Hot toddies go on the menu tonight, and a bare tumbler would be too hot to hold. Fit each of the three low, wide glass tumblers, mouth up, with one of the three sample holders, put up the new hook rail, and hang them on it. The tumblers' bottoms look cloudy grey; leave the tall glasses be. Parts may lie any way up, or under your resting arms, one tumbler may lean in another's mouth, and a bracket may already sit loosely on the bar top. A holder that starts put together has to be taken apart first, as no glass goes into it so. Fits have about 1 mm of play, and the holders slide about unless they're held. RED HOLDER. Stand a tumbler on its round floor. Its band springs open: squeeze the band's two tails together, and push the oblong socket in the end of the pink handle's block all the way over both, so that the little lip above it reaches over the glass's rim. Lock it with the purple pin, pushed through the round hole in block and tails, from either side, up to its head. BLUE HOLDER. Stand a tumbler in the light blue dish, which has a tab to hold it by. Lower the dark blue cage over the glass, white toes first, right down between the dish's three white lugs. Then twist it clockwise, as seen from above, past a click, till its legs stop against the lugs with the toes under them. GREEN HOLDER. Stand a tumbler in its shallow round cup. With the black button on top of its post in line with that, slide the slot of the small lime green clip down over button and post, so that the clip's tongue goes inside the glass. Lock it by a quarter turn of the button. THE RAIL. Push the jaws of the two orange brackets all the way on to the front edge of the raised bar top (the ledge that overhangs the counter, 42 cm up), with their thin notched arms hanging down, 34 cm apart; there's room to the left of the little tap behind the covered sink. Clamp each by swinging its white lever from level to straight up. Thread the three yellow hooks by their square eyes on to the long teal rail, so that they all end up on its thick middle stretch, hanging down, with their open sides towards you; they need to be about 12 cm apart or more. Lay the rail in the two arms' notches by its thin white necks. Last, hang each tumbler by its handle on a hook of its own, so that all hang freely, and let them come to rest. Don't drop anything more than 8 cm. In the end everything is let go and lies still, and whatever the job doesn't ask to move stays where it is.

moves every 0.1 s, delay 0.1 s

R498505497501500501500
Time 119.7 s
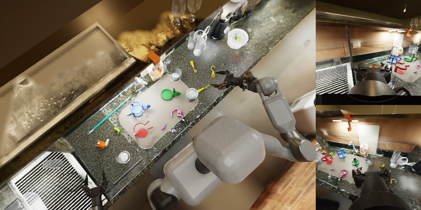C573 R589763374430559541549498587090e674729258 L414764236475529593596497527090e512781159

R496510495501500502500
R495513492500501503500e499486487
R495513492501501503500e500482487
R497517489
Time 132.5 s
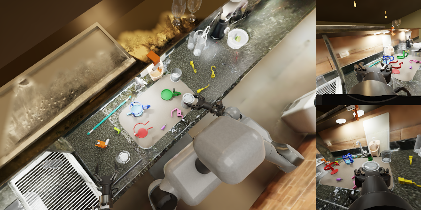C573 R550796351419539545555522580075e668740248 L430764252488517598598517509090e521772151

R492492500496501503490 L511499512502504505500e500494494
R492491500496501503490 L511502511501504504500
R492492500496500503490 L511501511501504504500
R493493500497500503490 L510500510502503504500
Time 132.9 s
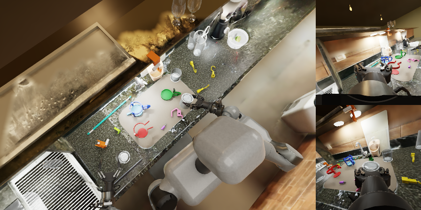C573 R548794350419540543555530578075e668742249 L434764256492514599597523504090e522772151

R493493501497501502490 L511499511502503504500
R492493500496501502490 L511499511502503504500e500496496
R491491499496500503490 L512499511502504504500e499495495
R492492500496500503490 L512501511501504503500
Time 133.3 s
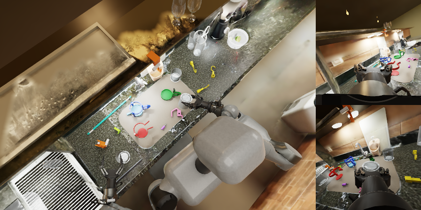C573 R546793349418541541556537575075e668744251 L439764260496510599596529501090e522772151

R492492501496500503490 L511500512501504504500
R492492500496500503490 L511499512502504505500
R493492500497500503490 L510499510502503504500
R493493500497501503490e504497510 L511499510501503503500e499498497
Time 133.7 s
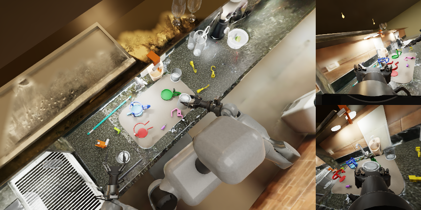C573 R544792349417541539555543572075e668745253 L443765264500509600594534497090e521772151

R492493500496501503490e506495514 L511499511501503504500e497497496
R491494497495499502490 L512500511502504505500
R492495497495499502490 L512500511502504504500
R492492500497501503490 L511500511502504504500
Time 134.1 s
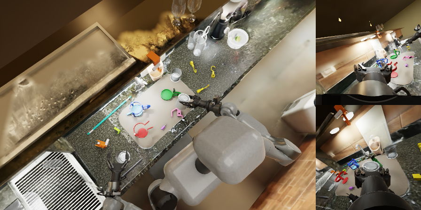C573 R542790349417542536554550567075e669744257 L447765269505507600591540493090e521772151

R492492500496501503490e506493515 L511499511502504504500
R492493498496500503490e509488518 L510499510501503504500e496499498
R493495497496499502490 L510499511501503504500e496498497
R493495498496500502490 L512500511502504504500
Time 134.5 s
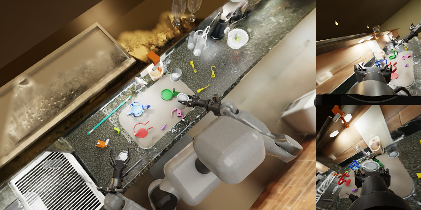C573 R540789348416541535554556563075e671742262 L451765273509505599589545490090e520773152

R492493499496500502490e505495515 L512500511502504504500
R491492499496500503490e506491517 L511499511502503504500
R492494498496500502490 L511498511502503504500
R493495498495500502490 L511499511502504504500e494501500
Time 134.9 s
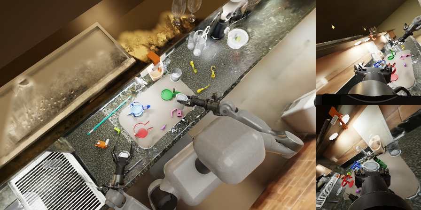C573 R537788348415542533553562558075e672741266 L456765277514504599585551487090e518774152

R493493498496500503490 L510499510502503504500e493501499
R493493500497500503490e504492515 L510500510501503504500
R493494500496501503490e505489518 L511499511502504504500
R493496498495500502490 L511498511502504504500
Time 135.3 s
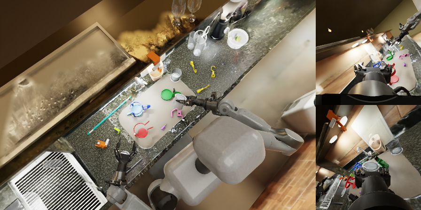C573 R535786347414541531551568553075e673740270 L460765281518502598581556484090e517775153

R493495498495500502490 L510499511502503504500
R493493499496500502490 L510499511502503504500
R493493500496500503490e502495513 L511498511502504504500
R493493500496500503490e503493514 L511498510502504504500
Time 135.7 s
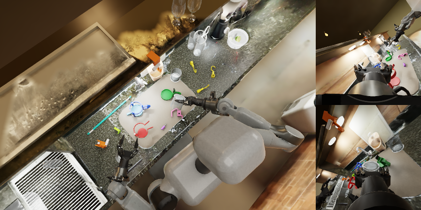C573 R533784347413541528550573547075e674739274 L464765285523501597577561481090e515777155

R494496499496500502490 L511499510502503504500
R494496500496501502490 L511499511502503504500
R493494500496501503490 L511498511502504504500
R493494500496501503490 L511498511502504505500
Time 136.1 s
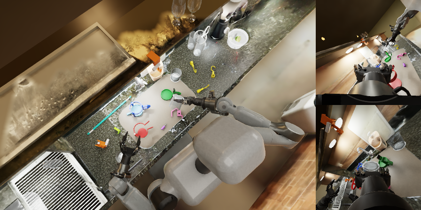C573 R531783346412540526548577542075e674738278 L468765289527500596573565479090e513779158

R493494500495501503490e501496513 L511500511502504505500
R493494499495500503490e501495514 L511499511502503504500
R494496499496500501490 L509499510502503503500
R495497501496501501490 L510499510502503503500
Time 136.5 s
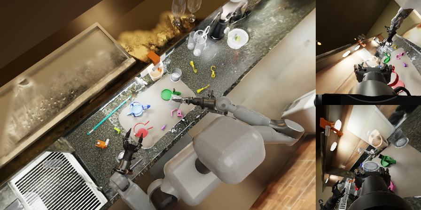C573 R529782345412540524547581535075e674737282 L473765293532500595567570477090e511782161

R493493500496500503490 L510500510502503504500
R492493499496500503490 L510499511502503504500
R493495500495501503490 L510499511502504504500
R493495500495501503490 L510499511502504504500
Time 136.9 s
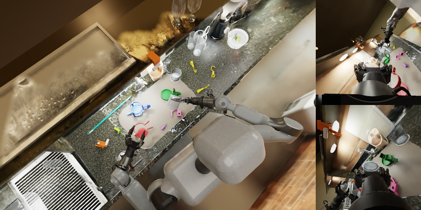C573 R526780345411539522544585529075e674738285 L477765298537500593562575476090e509784164

R494495500496501502490 L510501511501503504500
R494496501496501502490 L510501509501503504500
R493495500496500503490e499498510 L510500509502503504500e491503504
R494495500495500503490 L510500510502504504500e490503504
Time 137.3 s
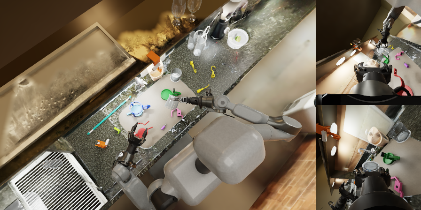C573 R524779344410538520542588523075e674738287 L481765302540500591556579475090e507786167

R494495500495501503490 L511500511502504504500
R494495500496501502490 L510500511502504504500
R493495500495501502490 L511500511502504504500
R493494500495501503490 L510501511501503504500
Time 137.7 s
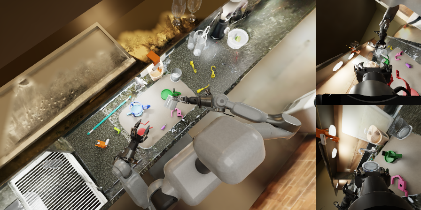C573 R522778344409537519540590515075e673738290 L485765306546501589550583474090e503788170

R494495500496500503490 L510501509501503503500e490502504
R494496500496500502490 L510500509501503503500e488501503
R493495500496501502490 L510501510501504504500
R493494500495501503490 L510500511502504504500
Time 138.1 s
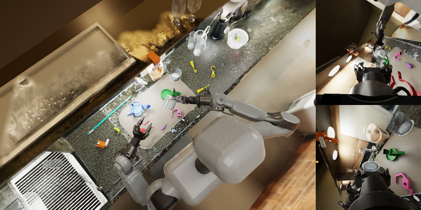C573 R520777344408536517538592508075e673739293 L490765310549502587544586473090e500789173

R493494499495500503490 L510501511502503504500
R494495500496501503490 L511501511502503504500
R494496500495501502490 L511500510502504504500e486501506
R494495499495500502490 L509500509501504504500e483500504
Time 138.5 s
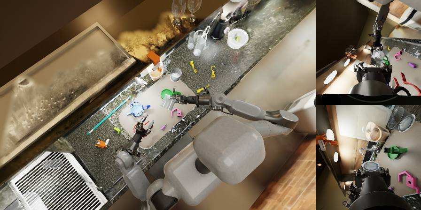C573 R517775343407534515535594501075e672739296 L494765314553502585538589474090e498791177

R494495501496500502490 L509502509501503504500
R494496501496501503490 L510501510502503504500
R494496501496501503490 L510500510502503503500e487500506
R495495500496501502490 L508500509501503503500e483498504
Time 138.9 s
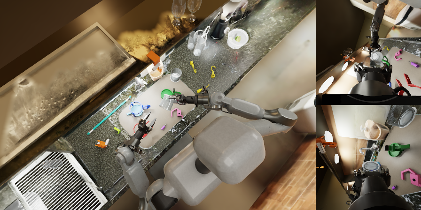C573 R515774342406533513532594494075e671739298 L498765318557503582531592475090e493792180

R495495501497501502490 L507502507500503503500
R495496500498500502490 L506500507501502502500
R496495499498500502490 L505501506501502502500
R497496501497501502490 L505501505501502502500e485496500
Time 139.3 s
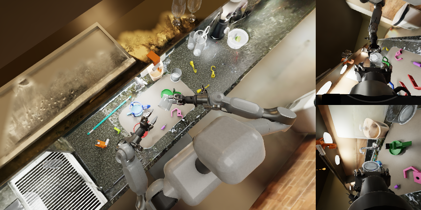C573 R514773342406532513531595490075e671739300 L500766320560505580527593474090e489791182

R496496501497501502490 L505501505e481495498
R496497501 L504502504500501502500
R497497501499500501490 L504501504500502502500
R498497501e498508497 L502500503
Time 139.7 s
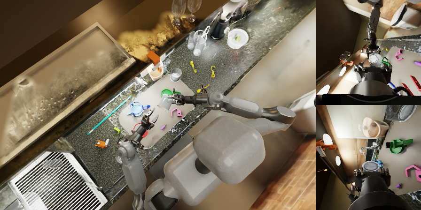C573 R513773342406531512529595487075e670740301 L502766322561506579524594475090e484790182

R497497501498500501490e497510497 Le486494496
R496495501497501503490 Le484492492
R495495501496501503490 L500502500
R495495501496501502490
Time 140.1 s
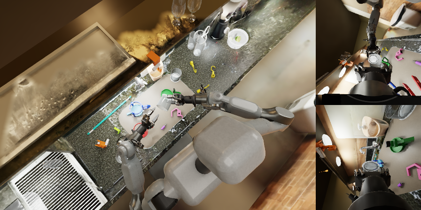C573 R512772341405530511528594483075e670742301 L503766322562506579524594475090e480789181

R495495501496501502490
R495495500496501502490e496510499 Le486492493
R495496500497501502490e496512498 Le483490492
R494494501497501503490 L500502500
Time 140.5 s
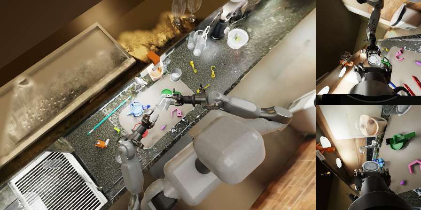C573 R510771341405529511526594477075e669744301 L502766322561506579523594474090e478788180

R495495501496501503490
R497496502
R498497502e498507498 Le490494495
R499498502e498507497 Le490494495
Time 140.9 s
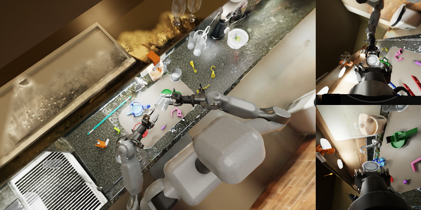C573 R509770341405528510525593474075e668746301 L503766323561506579524594475090e476787180

R499497502
R499498501
R499498501
hold
